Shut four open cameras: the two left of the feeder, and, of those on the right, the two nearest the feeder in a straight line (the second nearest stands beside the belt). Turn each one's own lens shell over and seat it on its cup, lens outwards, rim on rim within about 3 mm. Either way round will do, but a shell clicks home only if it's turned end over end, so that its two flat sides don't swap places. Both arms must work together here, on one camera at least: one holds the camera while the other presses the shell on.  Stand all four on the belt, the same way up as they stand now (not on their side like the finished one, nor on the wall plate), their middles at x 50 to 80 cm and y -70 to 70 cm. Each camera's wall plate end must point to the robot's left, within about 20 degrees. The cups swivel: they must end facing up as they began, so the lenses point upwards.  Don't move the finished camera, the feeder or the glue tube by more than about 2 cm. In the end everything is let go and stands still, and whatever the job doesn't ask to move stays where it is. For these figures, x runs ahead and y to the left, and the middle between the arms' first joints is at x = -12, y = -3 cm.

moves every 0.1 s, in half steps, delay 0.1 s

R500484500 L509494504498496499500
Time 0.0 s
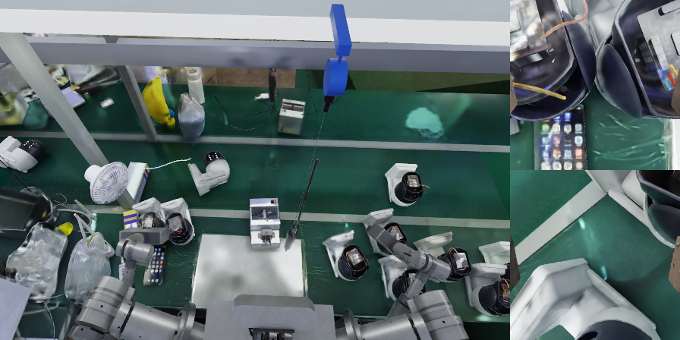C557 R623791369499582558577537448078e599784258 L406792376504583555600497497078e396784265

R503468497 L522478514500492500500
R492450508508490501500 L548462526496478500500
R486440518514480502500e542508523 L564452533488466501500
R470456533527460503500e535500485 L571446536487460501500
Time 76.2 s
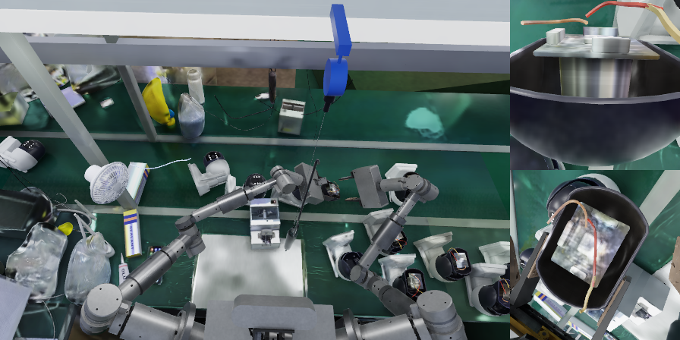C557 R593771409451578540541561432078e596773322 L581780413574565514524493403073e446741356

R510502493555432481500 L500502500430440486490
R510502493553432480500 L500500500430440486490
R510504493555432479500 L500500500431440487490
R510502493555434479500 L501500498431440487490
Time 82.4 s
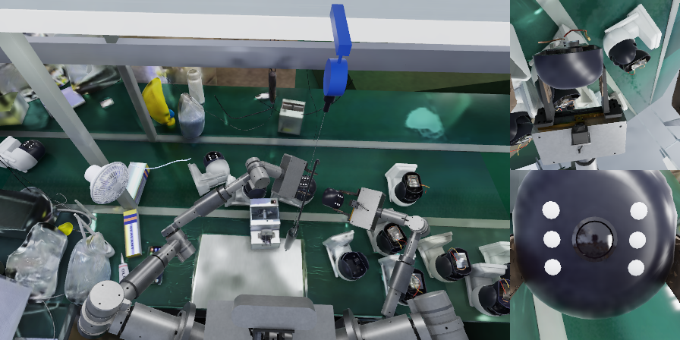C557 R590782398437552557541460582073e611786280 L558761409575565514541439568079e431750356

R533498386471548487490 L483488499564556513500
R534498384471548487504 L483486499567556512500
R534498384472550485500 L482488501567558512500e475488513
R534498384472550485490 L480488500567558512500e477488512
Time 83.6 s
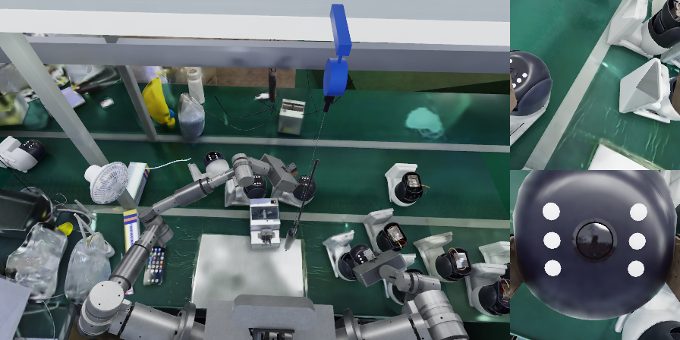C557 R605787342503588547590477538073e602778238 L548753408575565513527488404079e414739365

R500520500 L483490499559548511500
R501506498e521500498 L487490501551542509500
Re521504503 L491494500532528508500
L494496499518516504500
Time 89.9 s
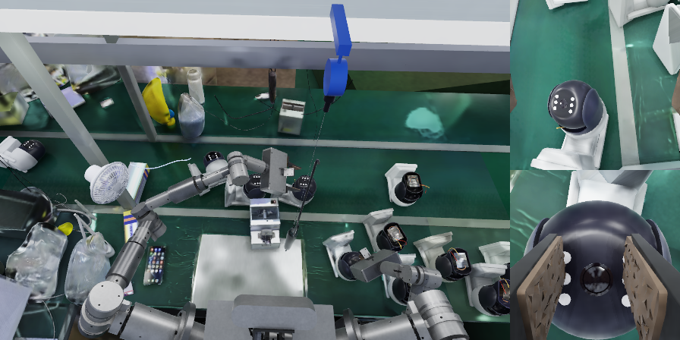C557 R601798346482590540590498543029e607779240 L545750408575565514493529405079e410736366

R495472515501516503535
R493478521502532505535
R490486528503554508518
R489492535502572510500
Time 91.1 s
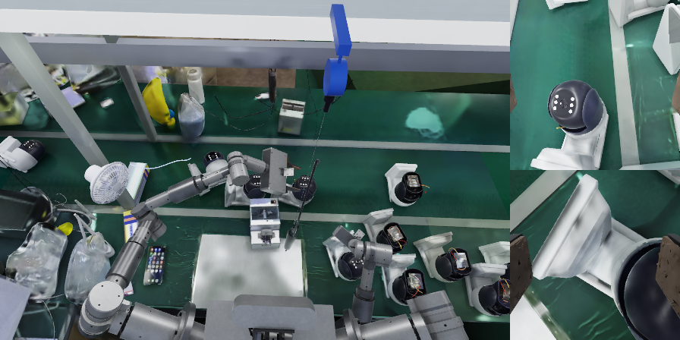C557 R598791364526588539564514424064e582782265 L545750408575565514493529405079e410736366

R491492520502538505500e503506563
R494494528504558506500
R491492525502546505500
R491494516500528504500e514504557
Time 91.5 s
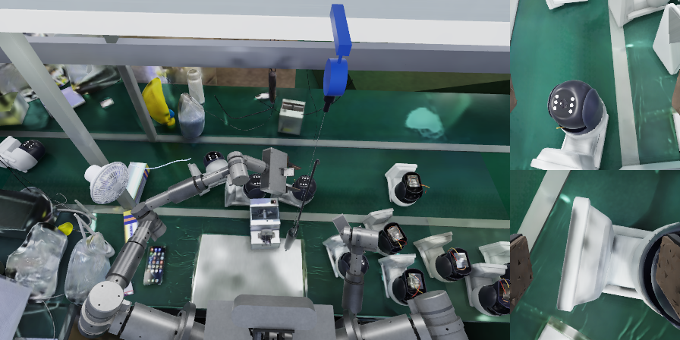C557 R595790368532589531537519409064e581783276 L545750408575565514493529405079e410736366

R497498507501514503500e529510537
R502498505
hold
hold
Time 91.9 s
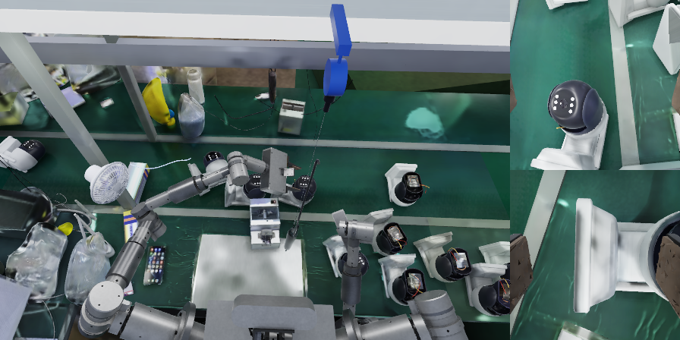C557 R595790369534590529530519406064e583783281 L545750408575565514493529405079e410736366

hold
R499512502
R499524502
R498548505498502499500e547514493
R497568507e560518489
R503562508500502500500
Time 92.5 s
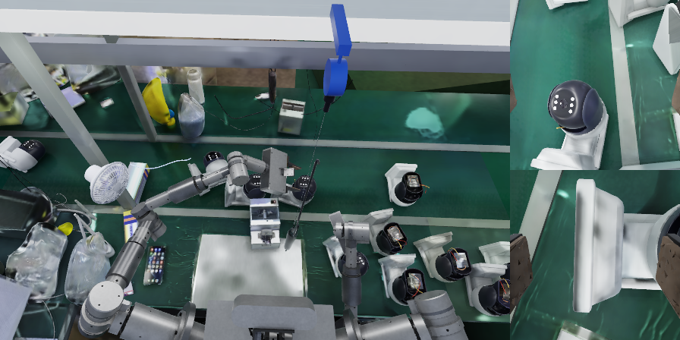C557 R594799370534590529529519406064e587785279 L545750408575565514493529405079e410736366

R506552507
R505548509e537508495
R507546510e544510500
R509536509
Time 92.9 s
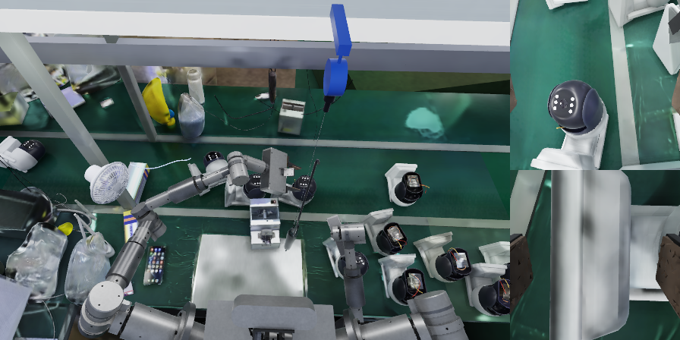C557 R595809372533590529529519406064e593786276 L545750408575565514493529405079e410736366

R506530507
R503516503498500499460
R502504501498500499460e511502505
R500500500500500500460e512502503
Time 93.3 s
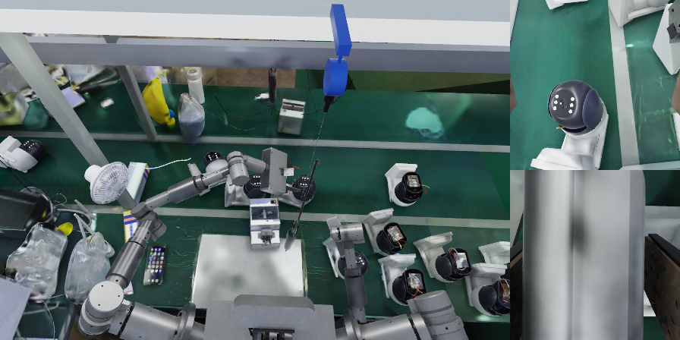C557 R595813373533590528529518406041e596787276 L545750408575565514493529405079e410736366

R502500501501500498460
R500500500500500500460
R500500500502500501460
R500484500
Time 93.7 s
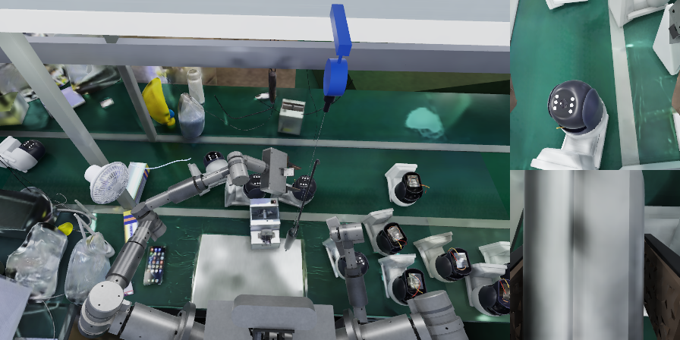C557 R595813373533590528529518406041e597787277 L545750408575565514493529405079e410736366

R500470500
R501462518
R501460533
R501474571500496500490e507494582
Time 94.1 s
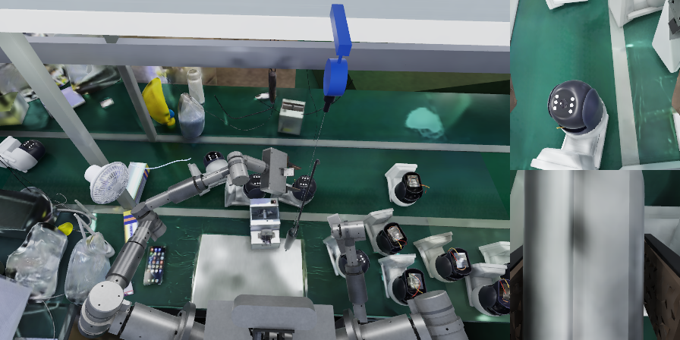C557 R595807376533590528528519406041e596786284 L545750408575565514493529405079e410736366

R503490602500494500490e510488596
R507492621501494498490
R505492627501494498490
R504494629500492500490
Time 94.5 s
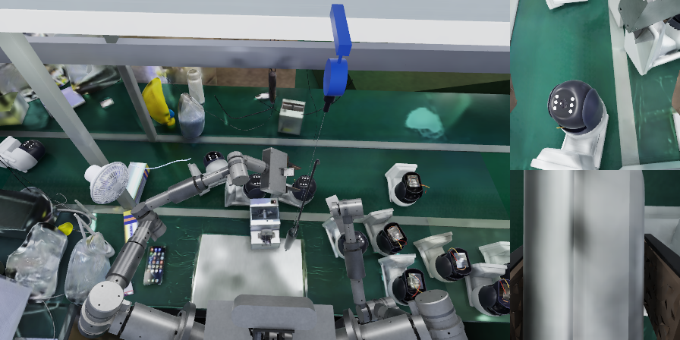C557 R596806399533590529532518407041e597782303 L545750408575565514493529405079e410736366

R503492631502492501490
R504494629501494498490
R504490629501494498490
R503490631500490500490
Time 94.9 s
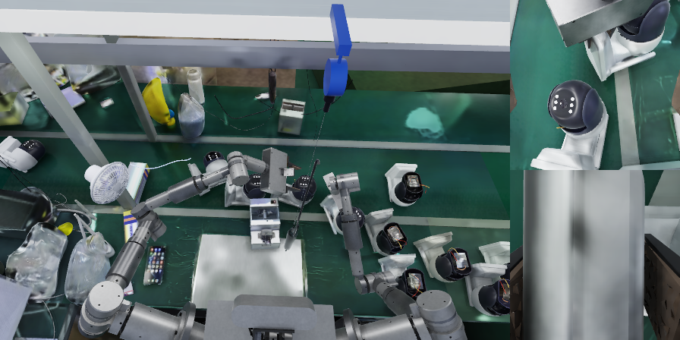C557 R597806425532590530536518408040e598773323 L545750408575565514493529405079e410736366

R503492631500486500490
R502494617502468501490
R498494607502448501490
R498498578501442498490
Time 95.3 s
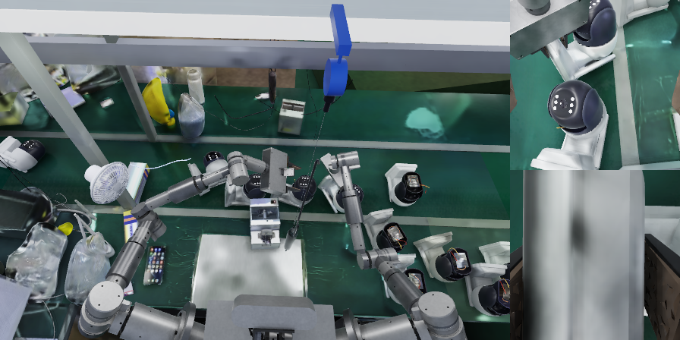C557 R597806450523590537557518420040e601764337 L545750408575565514493529405079e410736366

R497500556501440498490
R497502547500438500490
R499502546500438500490
R499502546502438501490
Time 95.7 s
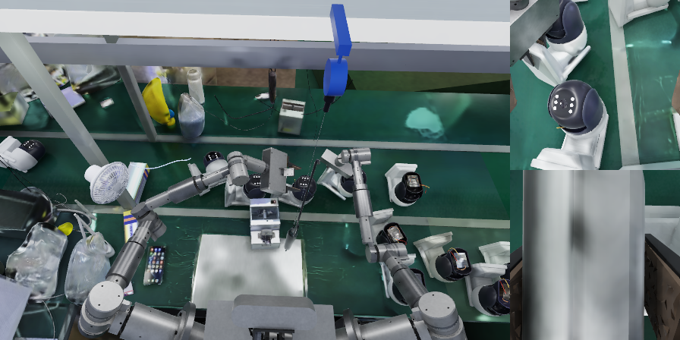C557 R596807461505590543587517454040e608760342 L545750408575565514493529405079e410736366

R497500545502438501490
R496500538499448502490
R499498532499458502490
R500510520500476500490
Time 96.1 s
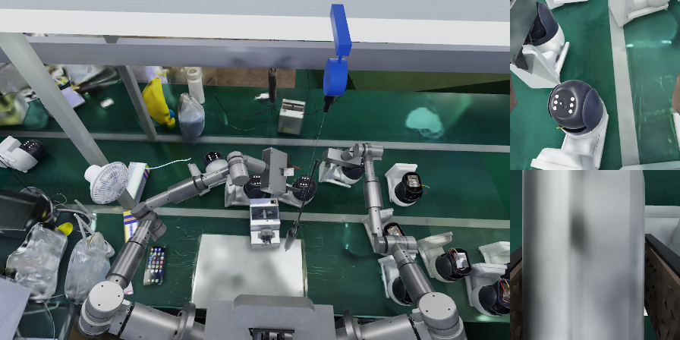C557 R595808468487590541598518492040e613754346 L545750408575565514493529405079e410736366

R500520509502492501490
R499524502
R499520502
R499510502
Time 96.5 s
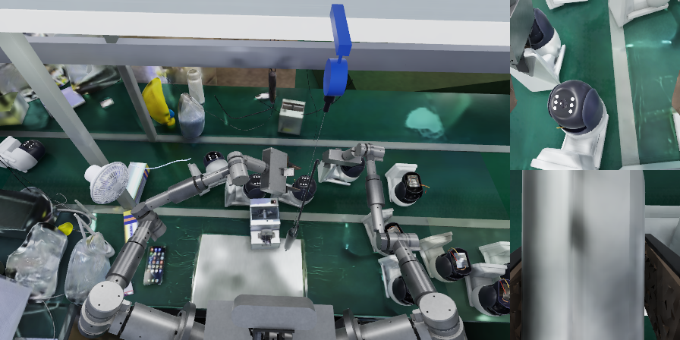C557 R595812469485590541598518495040e614752348 L545750408575565514493529405079e410736366

hold
hold
hold
R502502501
R500506500
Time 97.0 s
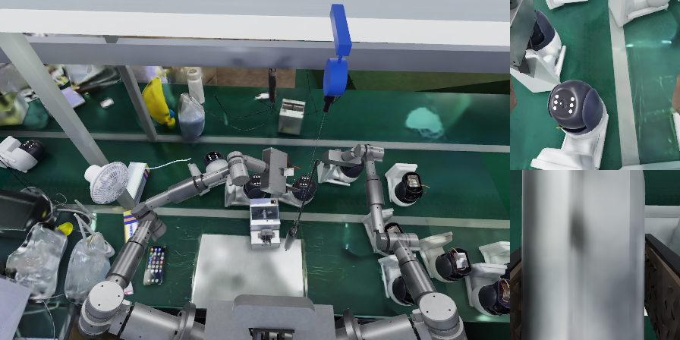C557 R595813469485590541598518495040e614752348 L545750408575565514493529405079e410736366

R500506500500500500523
R500502500500500500523
R500500500500500500517
hold
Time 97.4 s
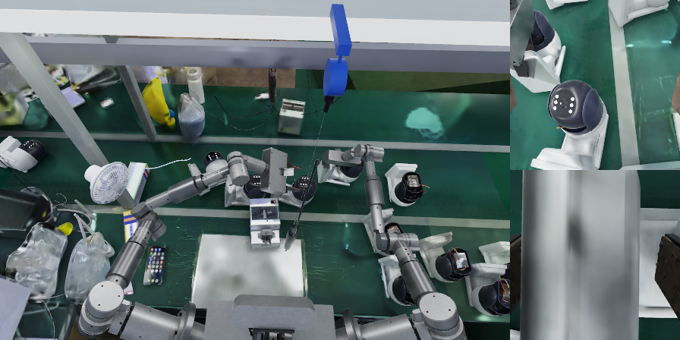C557 R595813470485590542598518496063e614752348 L545750408575565514493529405079e410736366

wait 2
R503486497
R506472496
R511436494
R516408489
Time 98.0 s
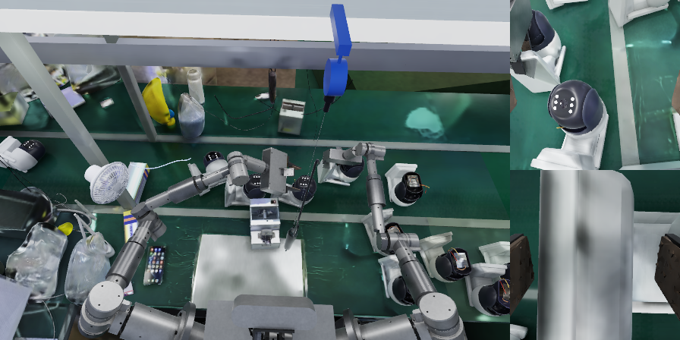C557 R596806469485590541598518496063e615752348 L545750408575565514493529405079e410736366

R514404489501500498515
R509414489501500498515
R522446461501496498505
R536474433500490496500
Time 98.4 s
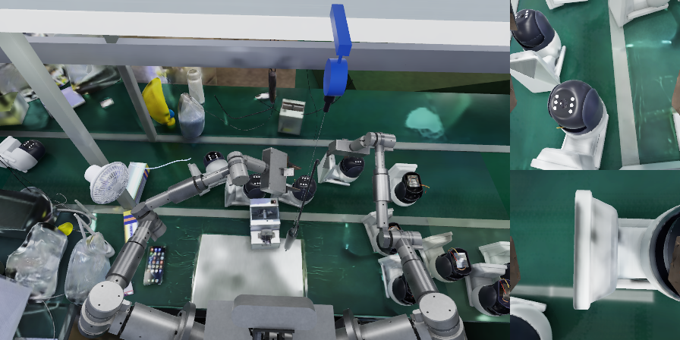C557 R598787465485589543598518498078e618753347 L545750408575565514493529405079e410736366

R549492406500488496500
R554492393501488494500
R559498386501486494500
R559496388501486494500
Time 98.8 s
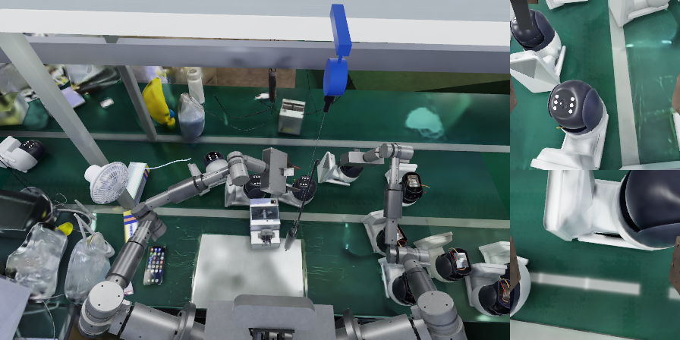C557 R609786444485590541599513508078e626764335 L545750408575565514493529405079e410736366

R559496386501488494500
R558494386501488494500
R559494386498486495500
R559494388500486496500
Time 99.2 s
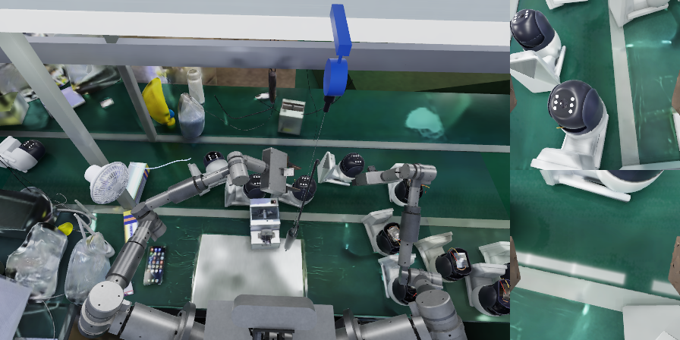C557 R621784420484590540598509518078e636772319 L545750408575565514493529405079e410736366

R559494388501488494500
R558494386501488494500
R558492386501486494500
R559494386501486494500
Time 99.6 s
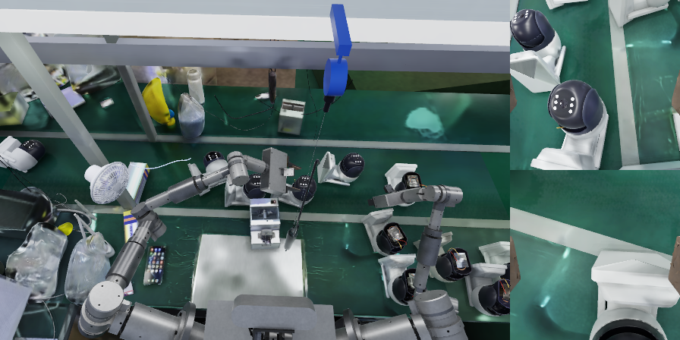C557 R633782397484591539596505529078e646776302 L545750408575565514493529405079e410736366

R558494390501488494500
R555492391499488493500
R543498414500490496500
R531502440499494497500
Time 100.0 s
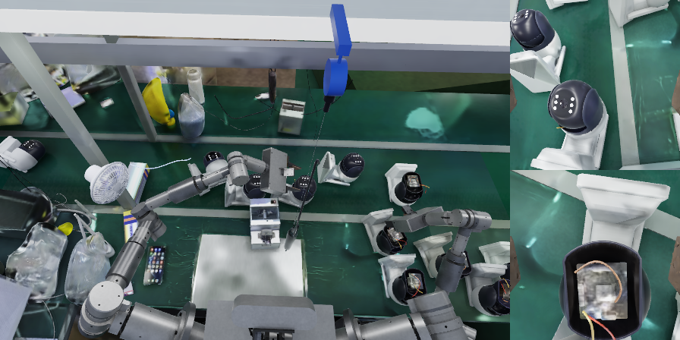C557 R644780376484591538593500537078e652776286 L545750408575565514493529405079e410736366

R516516470
R503528493
R500524500
R500512500
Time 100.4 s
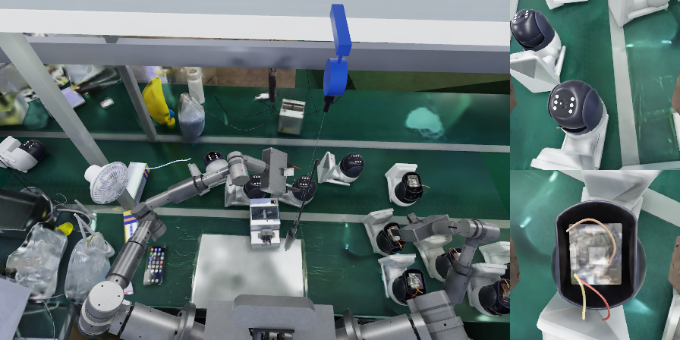C557 R646783372484591538592500538078e652777279 L545750408575565514493529405079e410736366

R500506500
R500506500
R500504500
hold
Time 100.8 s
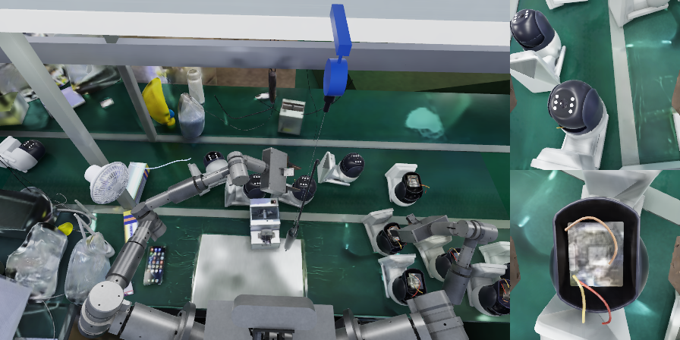C557 R646784373484591538592500538078e651777278 L545750408575565514493529405079e410736366

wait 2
R500514504503498499500 L512510503
R498524510503498497500 L523520503
R493542515504500495500 L551544508
R493554521508500492500 L573562513
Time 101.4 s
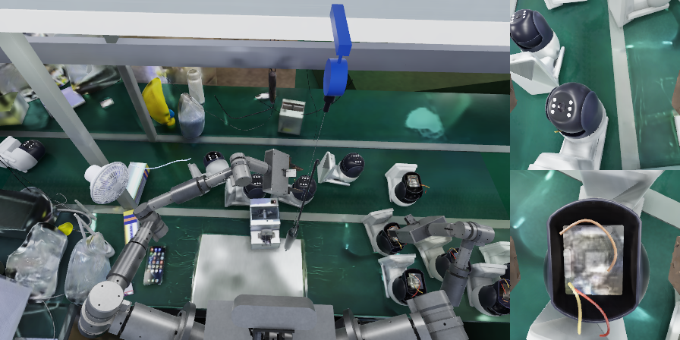C557 R645789375486590540592497539078e649778275 L550755409575565514493529405079e415737366

R493548515504500495500 L583570511
R497538507 L583570511
R498528505 L561550505
R498524504 L539530502e539510487
